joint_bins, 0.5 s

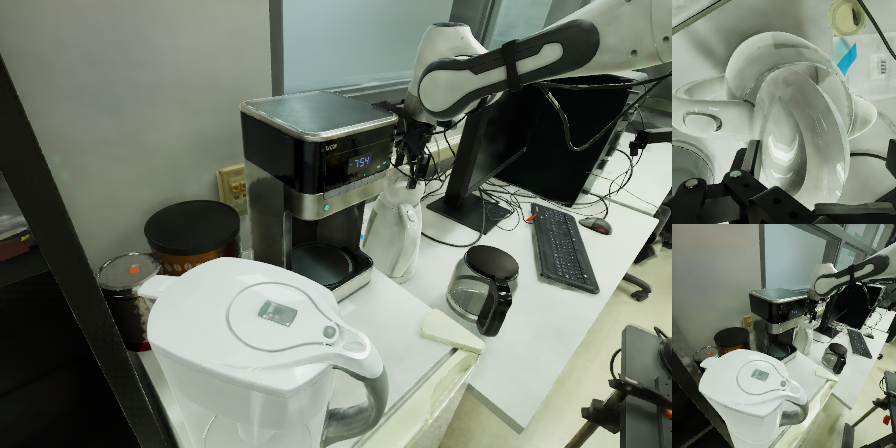R joints -22 45 7 -74 -10 126 121, 744 -232 282, 12 -9 -99, 75 -65 15, 87. Camera 432 517 653, 46 -69 -55, -80 -59 7

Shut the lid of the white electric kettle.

129 137 124 134 121 143 133 254
